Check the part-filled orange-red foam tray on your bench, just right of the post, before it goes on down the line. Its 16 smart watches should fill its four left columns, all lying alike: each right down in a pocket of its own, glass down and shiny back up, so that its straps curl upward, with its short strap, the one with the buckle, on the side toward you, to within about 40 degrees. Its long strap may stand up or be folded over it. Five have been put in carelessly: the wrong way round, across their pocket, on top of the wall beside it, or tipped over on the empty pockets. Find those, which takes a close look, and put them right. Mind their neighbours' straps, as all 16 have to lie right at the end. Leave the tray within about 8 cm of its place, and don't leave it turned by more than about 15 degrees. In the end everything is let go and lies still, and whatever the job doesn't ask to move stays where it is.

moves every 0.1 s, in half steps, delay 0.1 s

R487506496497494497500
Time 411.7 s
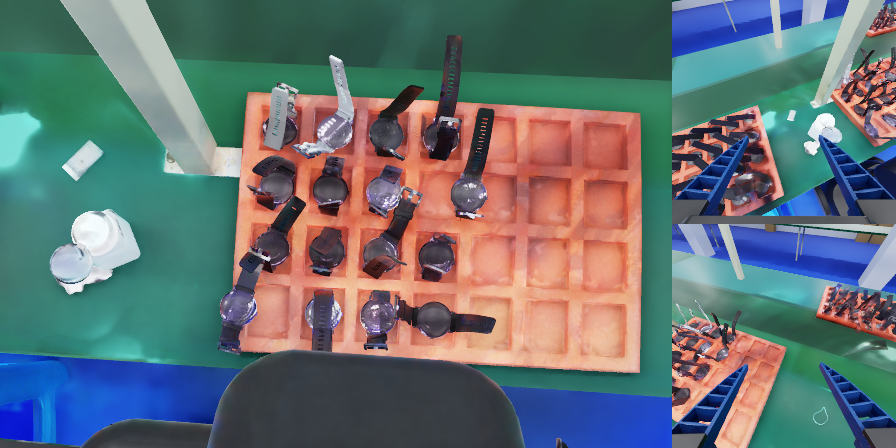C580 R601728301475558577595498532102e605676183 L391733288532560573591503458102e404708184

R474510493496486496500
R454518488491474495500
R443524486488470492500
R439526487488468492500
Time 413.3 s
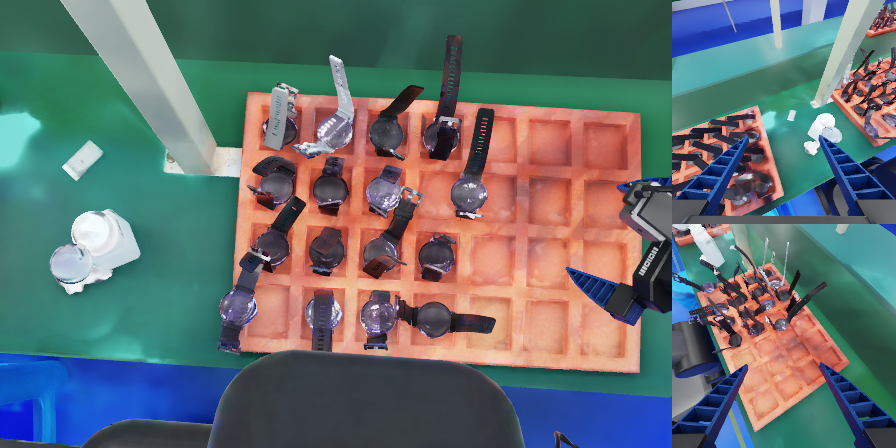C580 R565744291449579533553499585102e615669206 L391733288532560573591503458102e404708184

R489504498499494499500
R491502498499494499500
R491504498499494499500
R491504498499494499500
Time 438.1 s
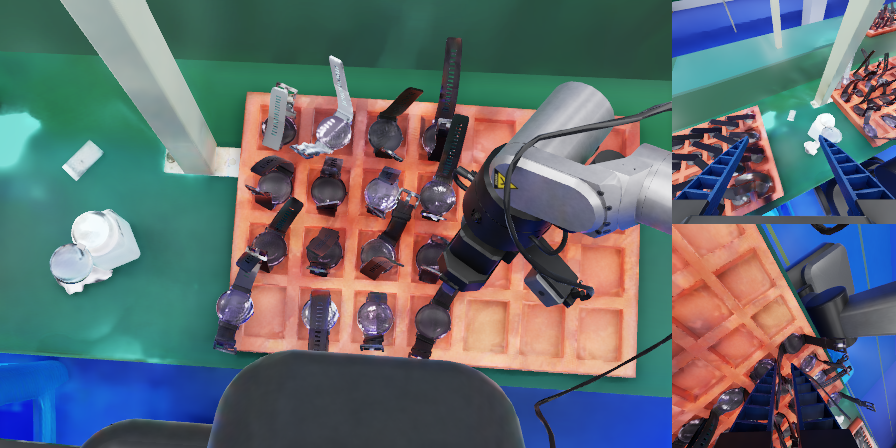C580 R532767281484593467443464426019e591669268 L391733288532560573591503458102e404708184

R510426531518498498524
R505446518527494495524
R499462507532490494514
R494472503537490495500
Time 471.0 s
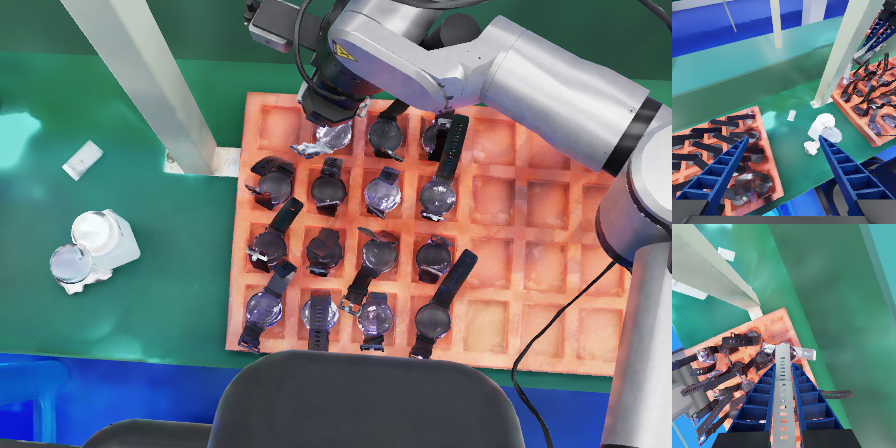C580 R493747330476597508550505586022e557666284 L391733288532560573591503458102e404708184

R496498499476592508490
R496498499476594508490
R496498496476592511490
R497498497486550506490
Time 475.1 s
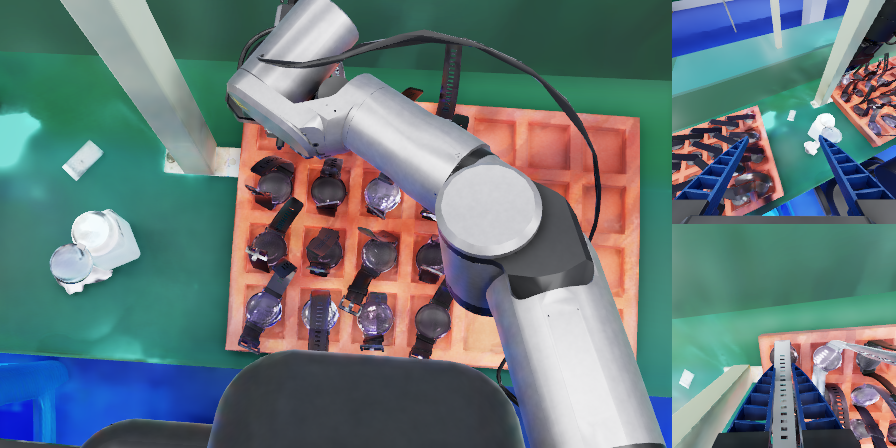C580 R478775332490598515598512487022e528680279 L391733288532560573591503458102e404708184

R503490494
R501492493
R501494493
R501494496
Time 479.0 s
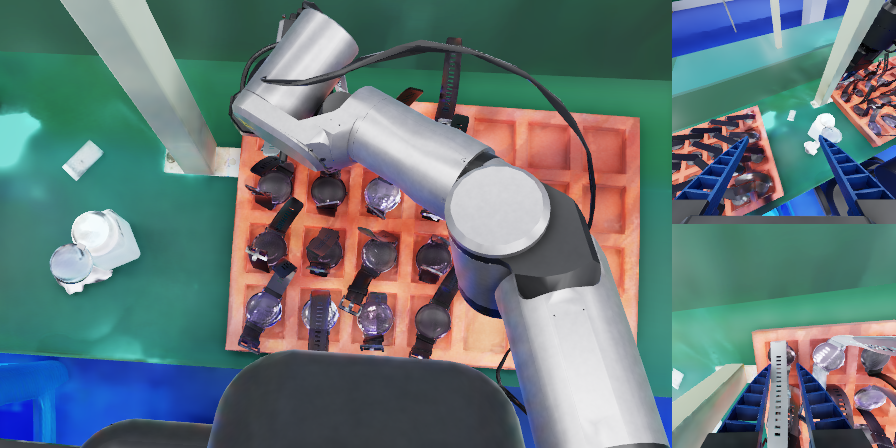C580 R478779329490598516599512488035e530682279 L391733288532560573591503458102e404708184

R501476496500496500500
R504452493500490500500
R511420494501482501500
R514400488500476500500
R529400480500472497525
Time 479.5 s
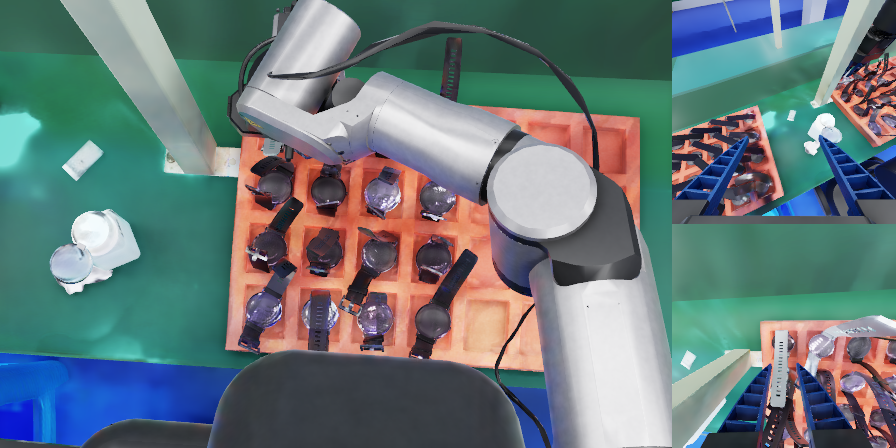C580 R480765326488598513599512500035e540675282 L391733288532560573591503458102e404708184

R543410474497472494525
R555436472495476493513e558466507
R555456475495482493500e551472503
R557468470494484492500
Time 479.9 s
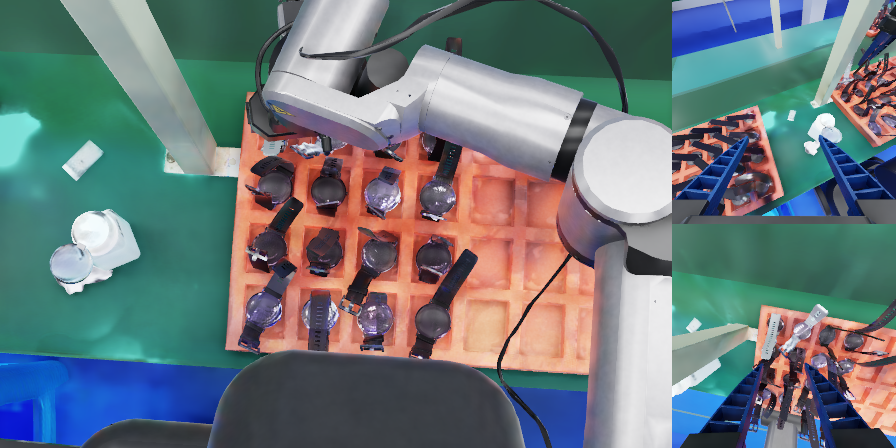C580 R489751319491599508598508517059e551666285 L391733288532560573591503458102e404708184

R537478483497488494500
R536478484497490494500
R541476478495488493500
R540474483497488494500e524454497
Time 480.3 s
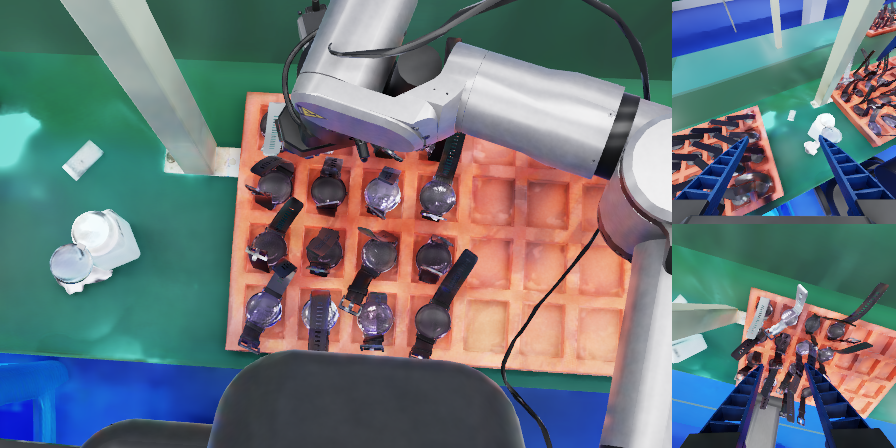C580 R497747315495600504597504525059e556662284 L391733288532560573591503458102e404708184

R533480484497490494500e518450498
R532484494500492494500
R522488493500494497500
R520490493500496497500
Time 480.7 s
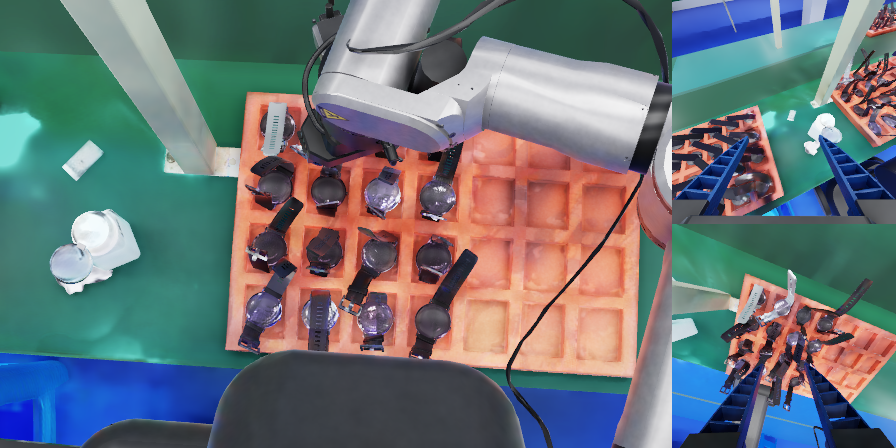C580 R503742312497600502595502531059e560654284 L391733288532560573591503458102e404708184

R515492495497496497500e501466499
R513492495e497462497
R516492506503498497500
R511494499
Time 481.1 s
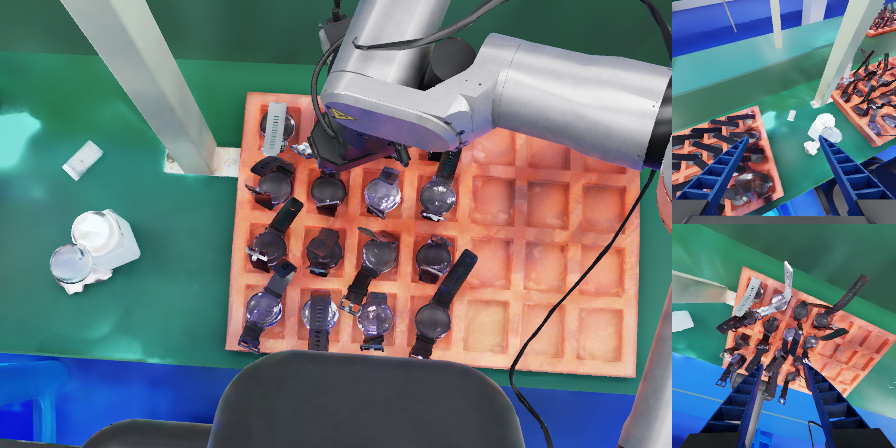C580 R506741310499600500594501534059e561650283 L391733288532560573591503458102e404708184

R508496497499498499500
R510496498e497476497
R508496500500498497500e496472496
R509496505
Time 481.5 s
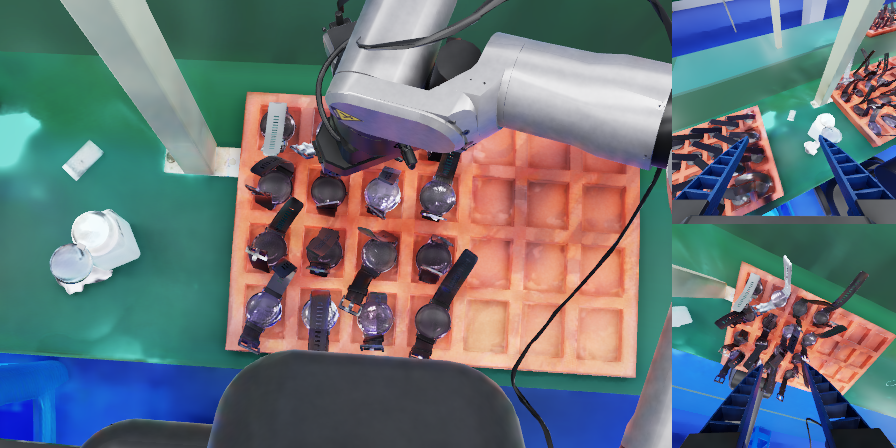C580 R507740309499600499594501535059e561648283 L391733288532560573591503458102e404708184

R503498503
hold
hold
hold
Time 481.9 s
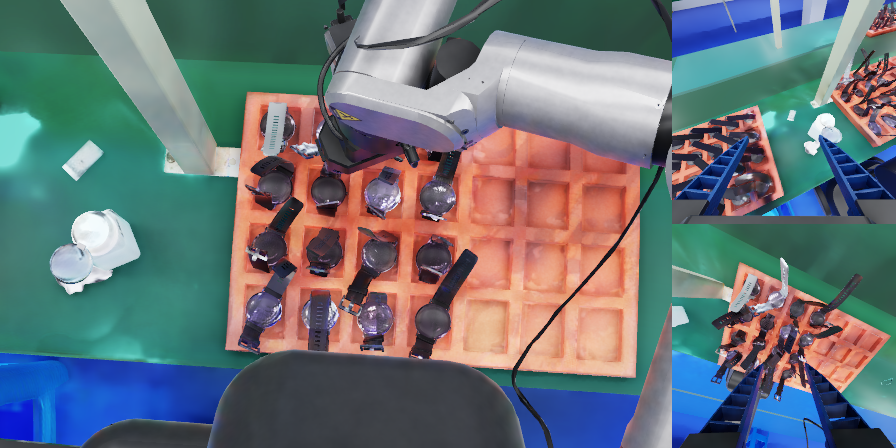C580 R507740310500600500593500535059e561646283 L391733288532560573591503458102e404708184

hold
hold
hold
hold
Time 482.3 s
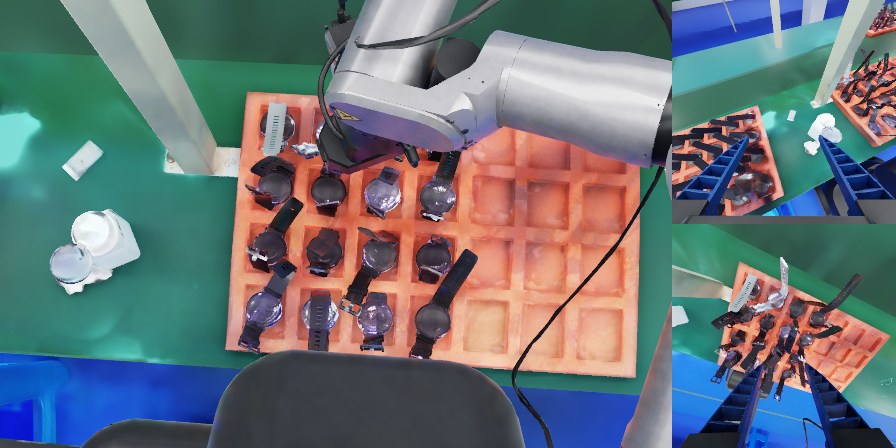C580 R508740310500600500593500536059e561646283 L391733288532560573591503458102e404708184

hold
hold
hold
hold
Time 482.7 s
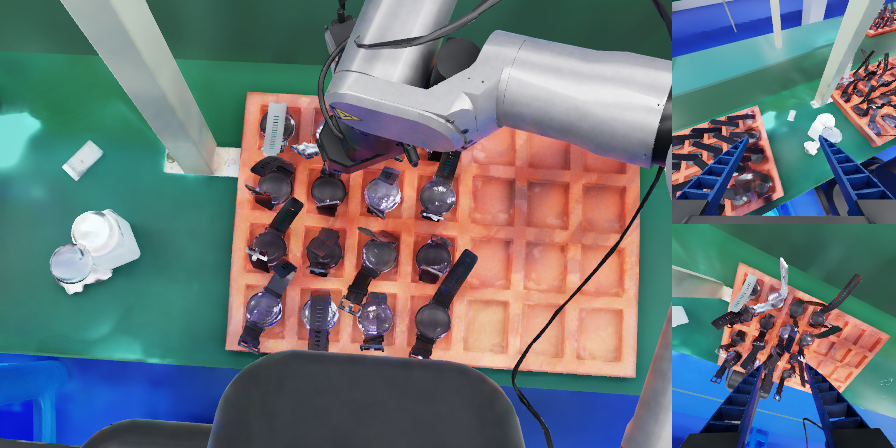C580 R508740310500600500593500536059e561646283 L391733288532560573591503458102e404708184

hold
hold
hold
hold
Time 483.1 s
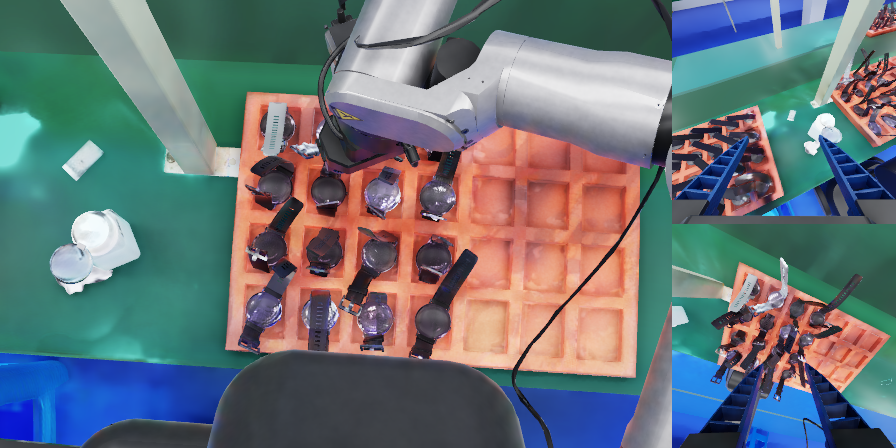C580 R508740310500600500593500536059e561646283 L391733288532560573591503458102e404708184

done
